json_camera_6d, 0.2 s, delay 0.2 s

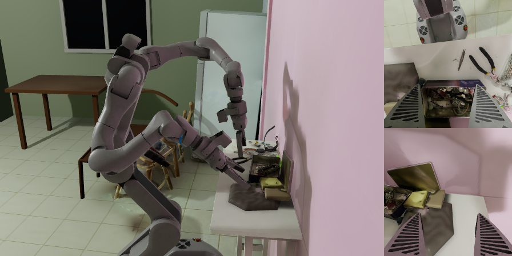R 207 197 1440, 77 59 24, 2 36 -93, 119. L 241 103 1739, 17 94 30, 26 -33 91, 119. Base. Camera 821, 0 -94 -34
{"right": {"position": [0.207, 0.197, 1.440], "rotation": [0.634, -0.725, -0.269, 0.018, 0.362, -0.932], "gripper": 0.119}, "left": {"position": [0.241, 0.103, 1.739], "rotation": [-0.952, 0.074, 0.297, 0.258, -0.332, 0.908], "gripper": 0.119}, "base": [0.000, 0.000, 0.000]}

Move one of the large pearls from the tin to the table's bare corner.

{"right": {"position": [0.207, 0.197, 1.440], "rotation": [0.633, -0.726, -0.268, 0.020, 0.361, -0.932], "gripper": 0.119}, "left": {"position": [0.241, 0.103, 1.739], "rotation": [-0.952, 0.074, 0.298, 0.258, -0.331, 0.908], "gripper": 0.119}, "base": [0.018, -0.007, 0.004]}
